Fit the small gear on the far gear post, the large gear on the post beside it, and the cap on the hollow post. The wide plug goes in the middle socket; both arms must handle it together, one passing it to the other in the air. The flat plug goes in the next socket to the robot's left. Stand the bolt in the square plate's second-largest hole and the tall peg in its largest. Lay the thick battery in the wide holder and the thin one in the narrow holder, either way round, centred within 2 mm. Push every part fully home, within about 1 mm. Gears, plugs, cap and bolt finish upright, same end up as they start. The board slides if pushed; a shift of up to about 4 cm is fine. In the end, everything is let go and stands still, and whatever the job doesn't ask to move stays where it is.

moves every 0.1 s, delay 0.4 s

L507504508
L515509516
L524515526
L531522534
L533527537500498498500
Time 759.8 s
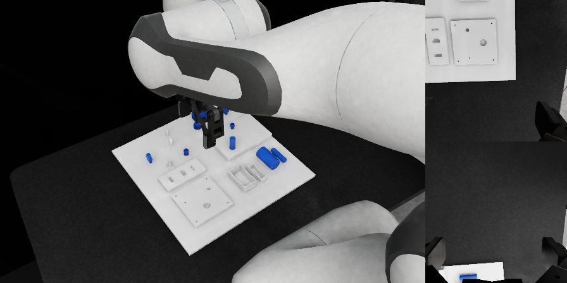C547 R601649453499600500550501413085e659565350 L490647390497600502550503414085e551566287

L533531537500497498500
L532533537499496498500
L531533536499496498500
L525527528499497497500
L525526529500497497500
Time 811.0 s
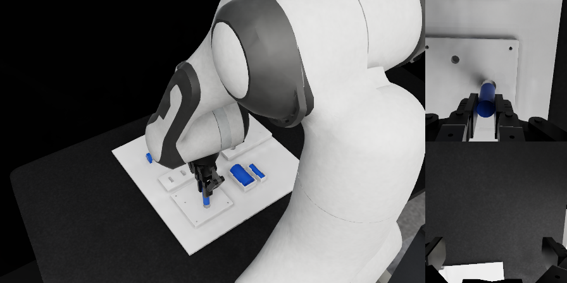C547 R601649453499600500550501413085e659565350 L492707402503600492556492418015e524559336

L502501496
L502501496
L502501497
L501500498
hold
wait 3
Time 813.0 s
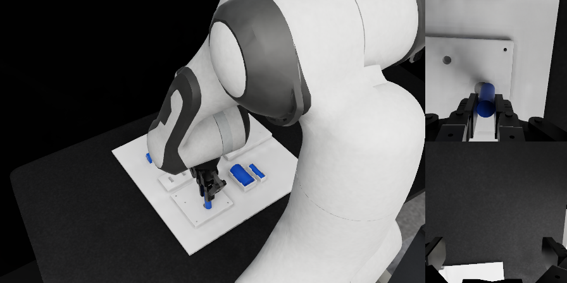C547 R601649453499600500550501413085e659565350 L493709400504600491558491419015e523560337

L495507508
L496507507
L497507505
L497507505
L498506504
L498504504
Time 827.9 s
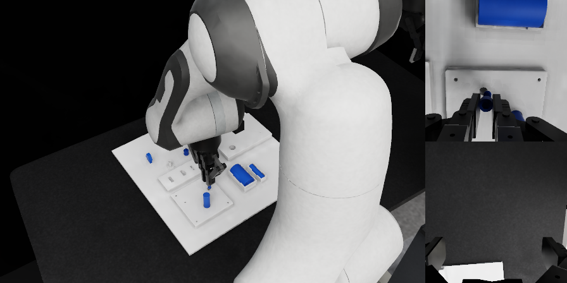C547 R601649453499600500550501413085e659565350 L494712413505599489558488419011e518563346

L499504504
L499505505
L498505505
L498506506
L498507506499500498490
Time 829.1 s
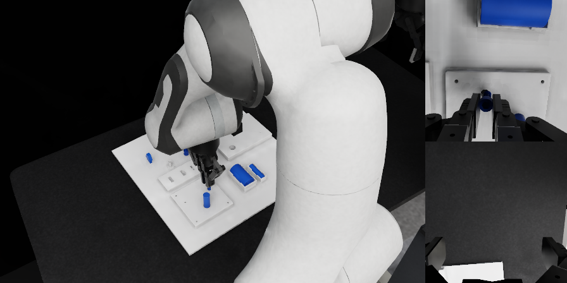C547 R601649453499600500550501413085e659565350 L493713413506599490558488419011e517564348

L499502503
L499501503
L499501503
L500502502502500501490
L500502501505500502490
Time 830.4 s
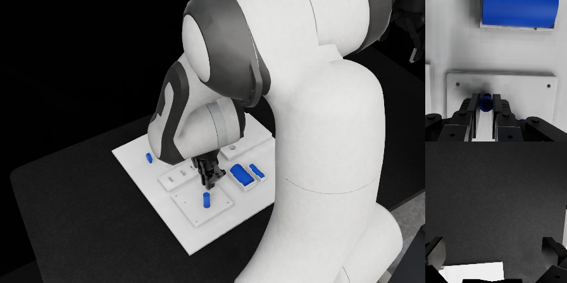C547 R601649453499600500550501413085e659565350 L493715413504600497558495419011e517564348

L501501498
L501501498
L501501498
L501501498
L501499499501500500540
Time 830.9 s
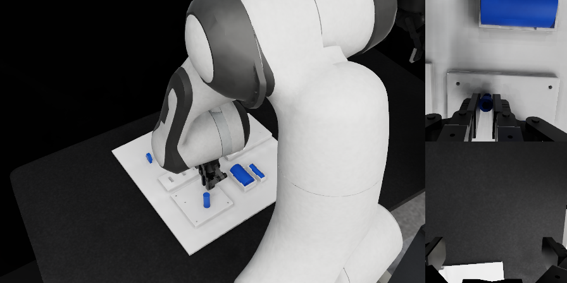C547 R601649453499600500550501413085e659565350 L493715413502600500558499419011e518563347

L500497500500500500540
L500491500501500501540
L501484500502501502540
L496479511502501502540
L491475522502501502538
L486477533501500501526
L483482539499500501513
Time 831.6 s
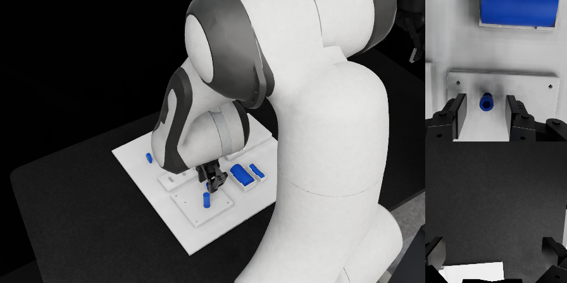C547 R601649453499600500550501413085e659565350 L493715413502600501558499419053e518563347

L484488537
L483498538
L482506539
L482509537497501501500
L483512534497501501500
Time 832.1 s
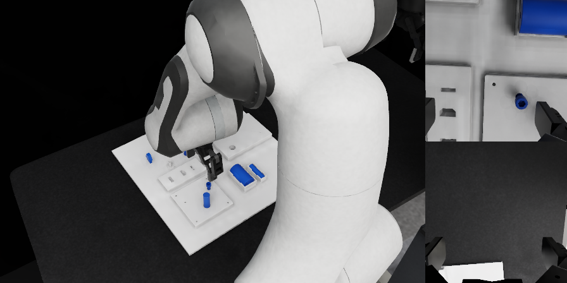C547 R601649453499600500550501413085e659565350 L488709424501600503558502419084e516564348

L485511529497501502500
L488509524497501502500
L490505520497501503500
L493501515497501503500
L495500512497501504500
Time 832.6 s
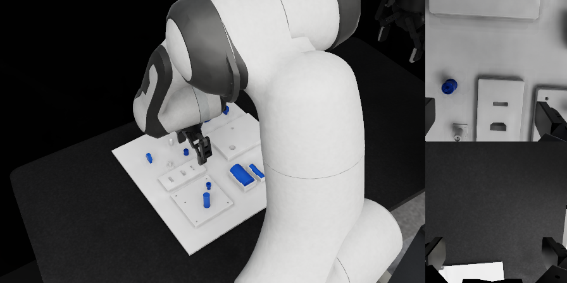C547 R601649453499600500550501413085e659565350 L482713438503600503558501419084e511570357

L497500508497501504500
L498501507497500504500
L498501506498500503500
L497501506498500503500
L497500506498500504500
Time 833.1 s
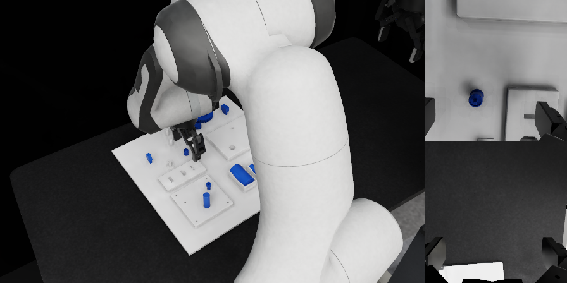C547 R601649453499600500550501413085e659565350 L480716442504600502557500418084e507574362

L497497505498500504500
L498495504498500504500
L499493503499499504500
L499492503499499504500
L500492502499499504500
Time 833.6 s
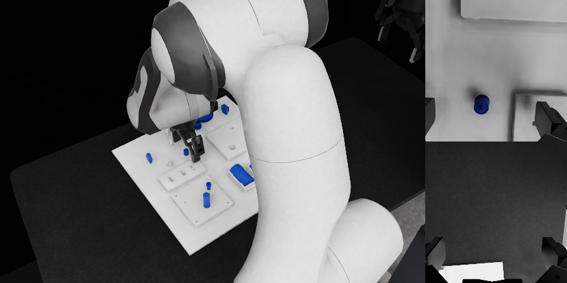C547 R601649453499600500550501413085e659565350 L479719443504600501557499418084e506576364

L500492502499499503500
L501493501
L500494499
L499495497
L499496496
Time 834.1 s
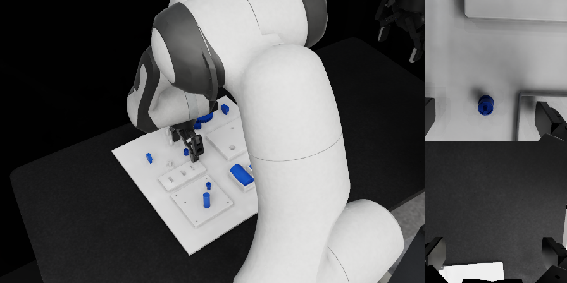C547 R601649453499600500550501413085e659565350 L479719444502600501557500418084e506577365

L500497496
L501499497
L502500497
L502501497
L502501497
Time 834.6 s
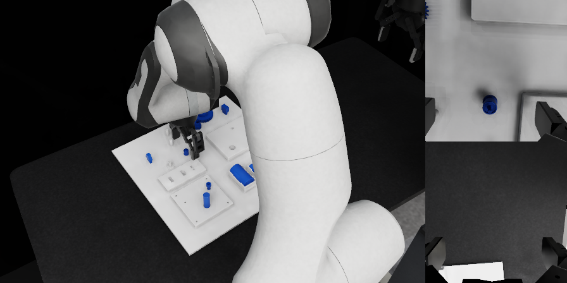C547 R601649453499600500550501413085e659565350 L478717445500600500558500418084e507576365

L502501498
hold
hold
hold
hold
hold
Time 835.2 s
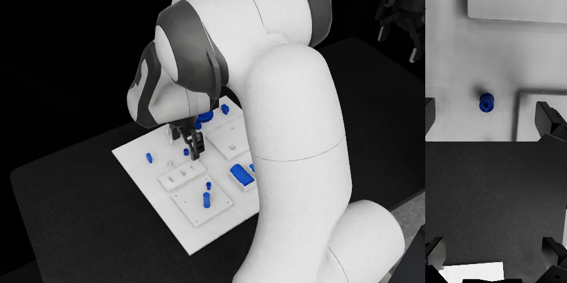C547 R601649453499600500550501413085e659565350 L479718444501600500558499418084e507576364

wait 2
L500500501500500500460
L500500501500500500460
L499500501500500500460
L499500501500500500460
L499500501500500500460
L499500501500500500460
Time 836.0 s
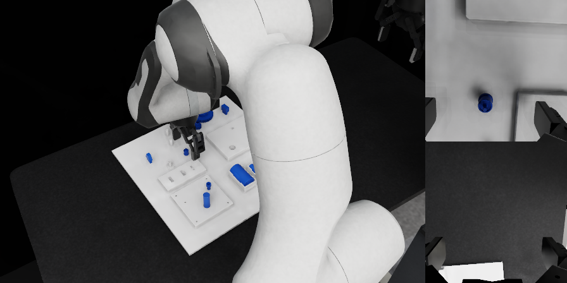C547 R601649453499600500550501413085e659565350 L479718444501600500558499418068e507576364

L499500501500500500472
L499501501500500500487
L499501501500500500488
L499501501500500500488
L499501501500500500488
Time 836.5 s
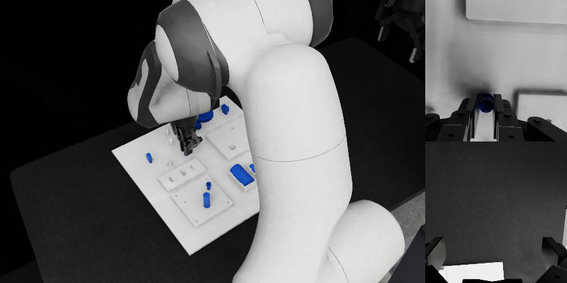C547 R601649453499600500550501413085e659565350 L479717444501600500558499418012e508576364

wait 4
L499494500
L499488500501500501490
L492480491503500502490
L486474483505500503490
L484477475506501503490
L485483470505501503490
L489490471504502502490
L493494475503503502490
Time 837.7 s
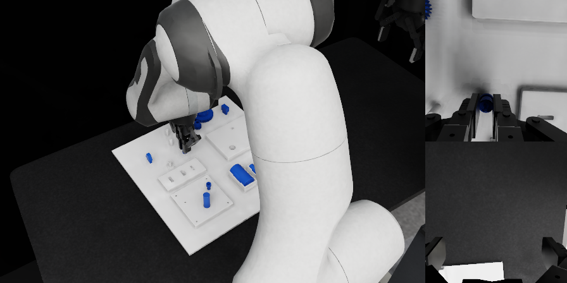C547 R601649453499600500550501413085e659565350 L477714444499600502558502419012e508574362

L496496480502503501490
L499497486501503501490
L499499488501503501490
L498500489501503501490
L497502488501503501490
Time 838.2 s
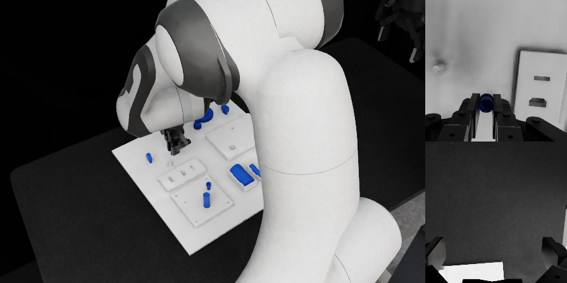C547 R601649453499600500550501413085e659565350 L471711437496600508559509420012e508570356

L495503487501503501490
L495503488501503501490
L496501490501503501490
L498500492500503501490
L499500493
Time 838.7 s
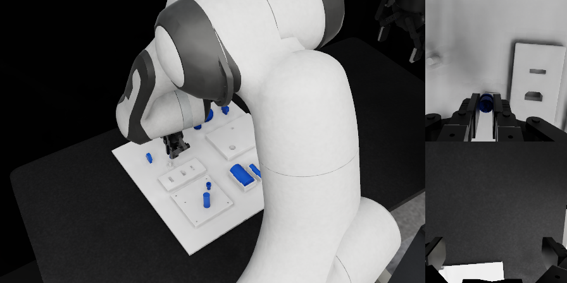C547 R601649453499600500550501413085e659565350 L470712435495599509559510420012e508570355

L499499494
L500499494
L500499495
L501498496
L501498498
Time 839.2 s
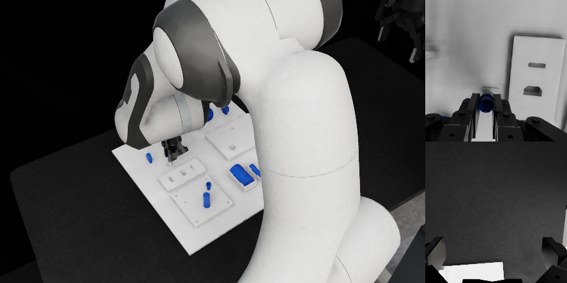C547 R601649453499600500550501413085e659565350 L469712434495599510558511420012e508570355

L502498500
L502498501
L502499501
hold
hold
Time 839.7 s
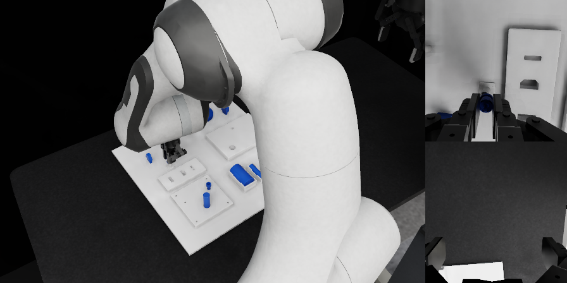C547 R601649453499600500550501413085e659565350 L469712432495599509557511419012e508569355

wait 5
L501504501500499499490
L501507502500499498490
L500508502
L500509503
L500509503
L499510504
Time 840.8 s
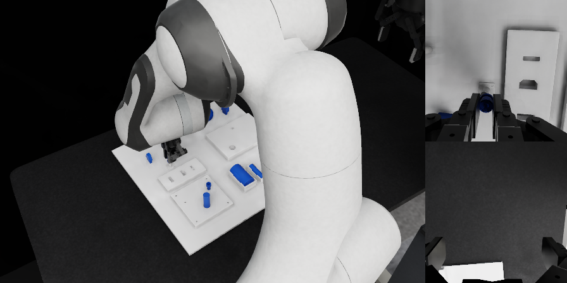C547 R601649453499600500550501413085e659565350 L469712432494599510557511419012e509569354

L499509505
L498509506
L497509507
L497509508
L496509509
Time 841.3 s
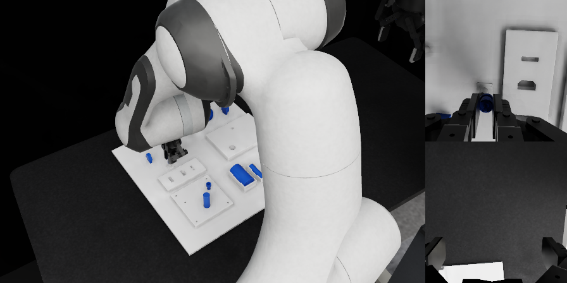C547 R601649453499600500550501413085e659565350 L470712432495599509557510419012e509569355

L496509509
L496508510
L496508510
L496508510
L496508510
L496508509
L498508506
L499507504
L499505503
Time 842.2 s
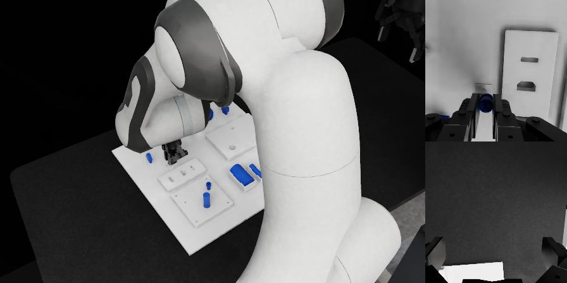C547 R601649453499600500550501413085e659565350 L469713433495599509558510419012e508570355

L499501502
L499501502
L499501502498500498490
L499502502496500497490
L499502501494500496490
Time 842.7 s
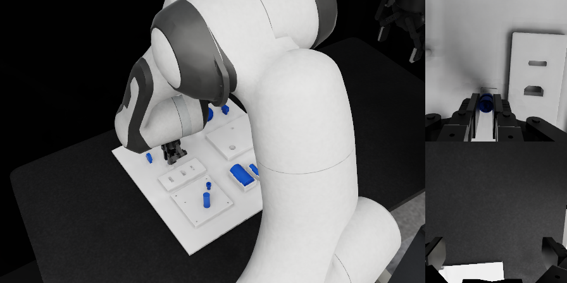C547 R601649453499600500550501413085e659565350 L469715434496599509558510419012e507571357

L499503501493500496490
L500503501494500496490
L500503500494500496490
L500503500496500497490
L500503500497500498490
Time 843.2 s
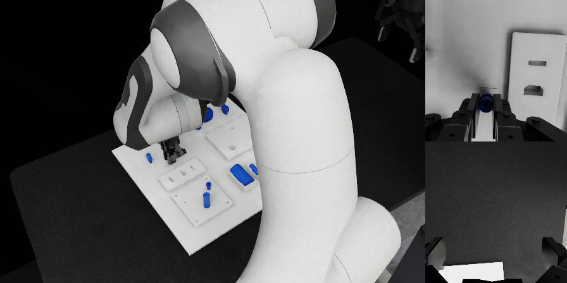C547 R601649453499600500550501413085e659565350 L469715434498600505558505419012e507572357

L500503500
L500503500
L500503500
L500503500
L500503500
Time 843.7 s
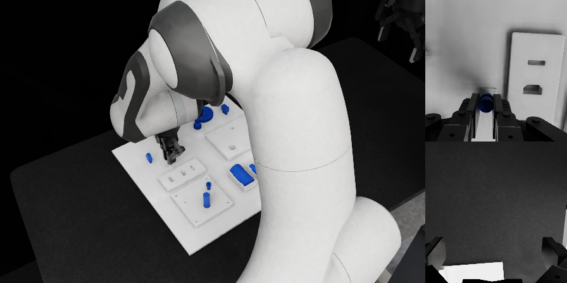C547 R601649453499600500550501413085e659565350 L469715434500600501558501419012e506572358

L500503500
L500501500500500499540
L500499500500500500540
L500491500501500501540
L500483500502500502540
L506475511502500502540
L512469522501500501537
L519472532500500501525
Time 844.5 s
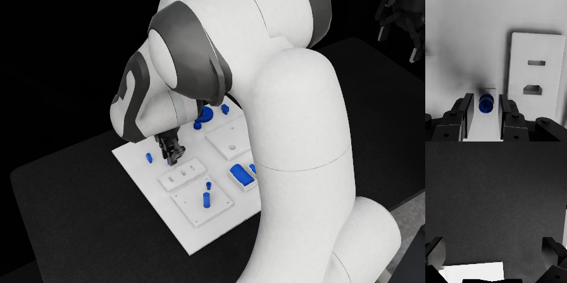C547 R601649453499600500550501413085e659565350 L469715434500600502558501419041e506572358

L524477537498499500513
L525484538497498500500
L524493539497498500500
L521501540496498500500
L519505539496498500500
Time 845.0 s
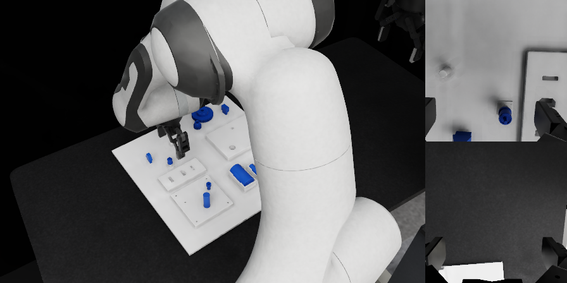C547 R601649453499600500550501413085e659565350 L472710443500600505556504417084e507573360

L511504527496497500500
L508505524497497501500
L506504521497497502500
L506502519497498502500
L506501517497498502500
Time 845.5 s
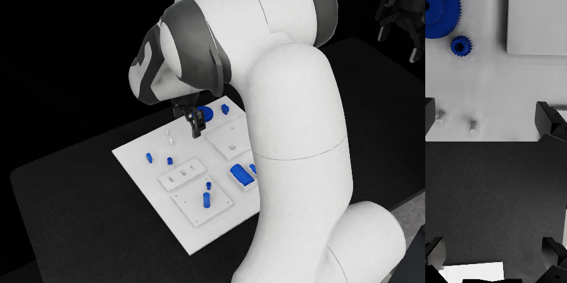C547 R601649453499600500550501413085e659565350 L481710459502600503556502417084e509577367

L505499514497498502500
L502499510497498503500
L500499506497498503500
L499499504497498503500
L499499502497498503500
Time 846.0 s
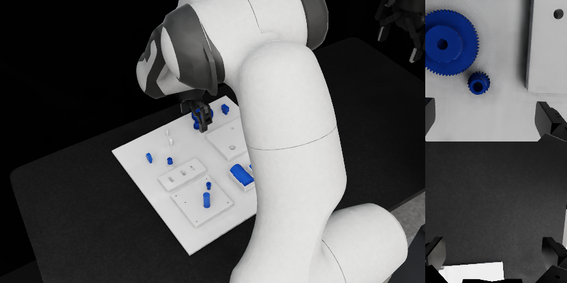C547 R601649453499600500550501413085e659565350 L485715467503600503556501417084e508583373

L498499502497498503500
L499499502497498503500
L498497501497498504500
L498494500497499504500
L497492499497499504500
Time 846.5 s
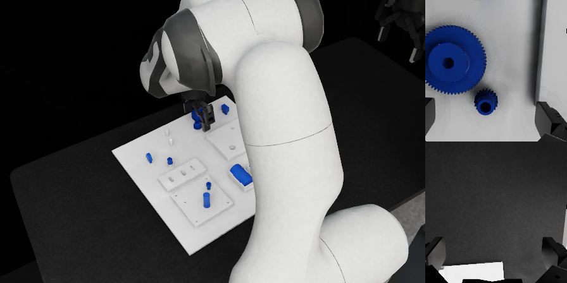C547 R601649453499600500550501413085e659565350 L486718469504600503557500418084e508586376

L496490498497499504500
L495490497497498504500
L495490497497498504500
L495491497498499504500
L497492497498499503500
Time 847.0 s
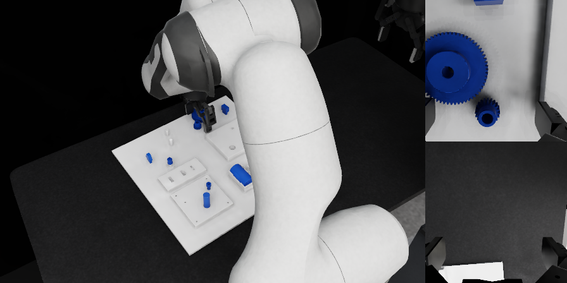C547 R601649453499600500550501413085e659565350 L487719470504600502556500417084e508587377

L499494496
L500495496
L500496497
L500498497
L500500497
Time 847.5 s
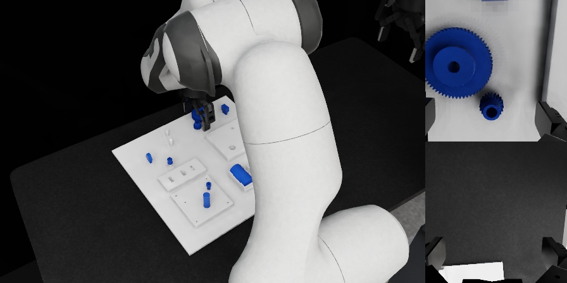C547 R601649453499600500550501413085e659565350 L486718470501600500558499418084e508587377

L501501497
L501501497
L501501498
hold
hold
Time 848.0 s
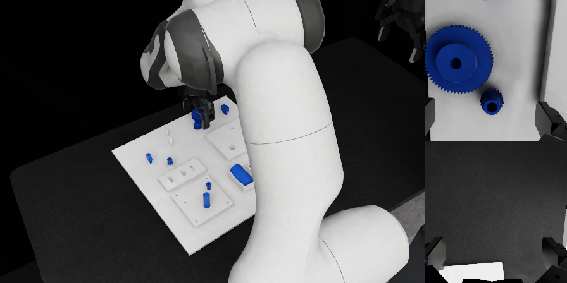C547 R601649453499600500550501413085e659565350 L485716470500600500558499418084e509586377

hold
hold
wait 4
L500501500501500500460
L500501501501500500460
L500500501501500500460
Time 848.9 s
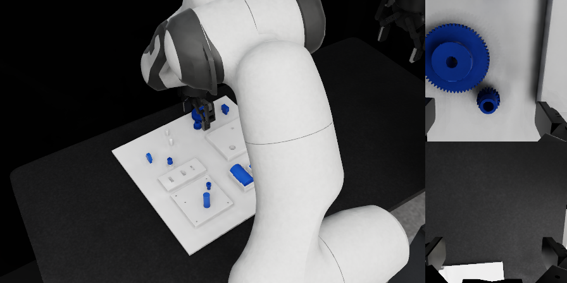C547 R601649453499600500550501413085e659565350 L485717469500600499558499418084e509586376

L500500500501500500460
L500500500500500500460
L500500500500500499460
L500500500500500499472
L500500500500500499485
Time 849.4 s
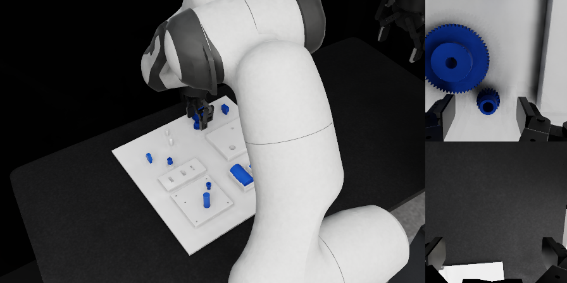C547 R601649453499600500550501413085e659565350 L486717470500600500558500418043e509586376

L500500500500500499485
L500500500500500499485
hold
hold
hold
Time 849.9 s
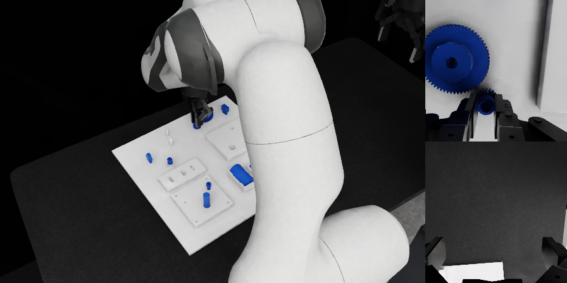C547 R601649453499600500550501413085e659565350 L485717469500600500558500418014e509586376

hold
L502493500501501500490
L501487500
L491479496502495501490
L482474491503490501490
L471476484504484501490
L466482481505481501490
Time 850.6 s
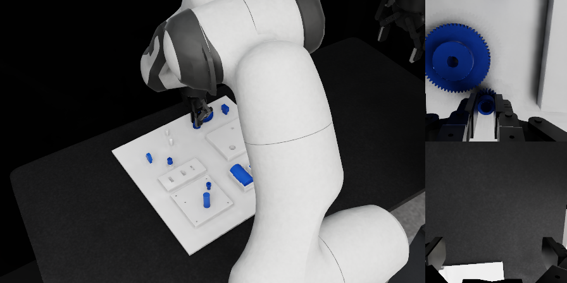C547 R601649453499600500550501413085e659565350 L485715470500600501558501419014e508585375

L471489482505483501490
L476496485504485500490
L483500488504487500490
L486502492503488500490
L488502494503489500490
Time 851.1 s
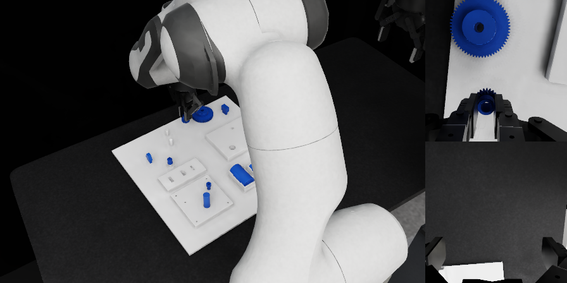C547 R601649453499600500550501413085e659565350 L474708465497600505570506429014e508581371

L490501495503491500490
L494499497503493500490
L495500498502494500490
L496502498502494500490
L495504498502494500490
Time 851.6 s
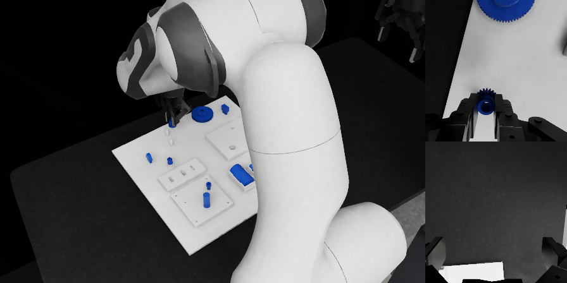C547 R601649453499600500550501413085e659565350 L469709462496600508577508437014e507579369

L494505498502494499490
L495505498502494499490
L496504500502495500490
L498503501501496500490
L499502502501497500490
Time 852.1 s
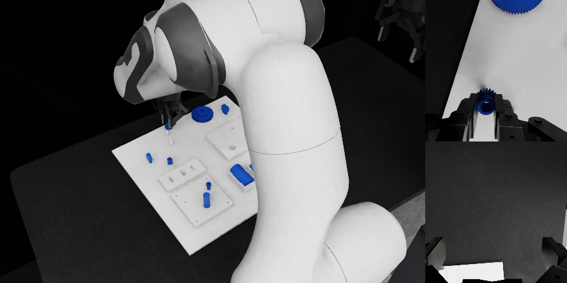C547 R601649453499600500550501413085e659565350 L467709461495600509580509440014e506579368

L500502503
L500502503
L500502503
L500502502
L501502502
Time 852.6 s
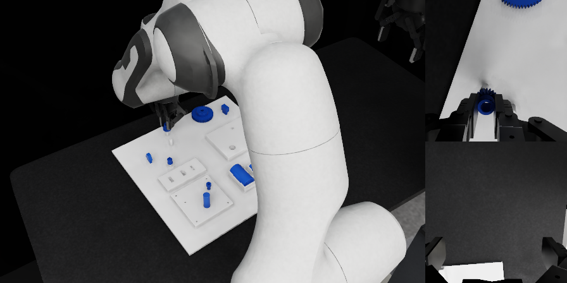C547 R601649453499600500550501413085e659565350 L466710460495599509581509442014e506579368

L501502502
L501502502
L500502501
L499502501
L499502501
